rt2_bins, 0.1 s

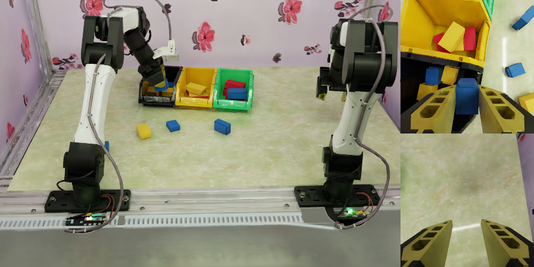R 290 -357 121, 37 -7 -93, -18 -98 0, 47. L 464 143 89, 1 -48 -88, -100 -1 -1, 31. Camera -835 50 748, 83 -2 -55, -2 -100 0

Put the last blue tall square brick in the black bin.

0 128 128 128 128 128 128 124 127 128 115 128 133 128 200
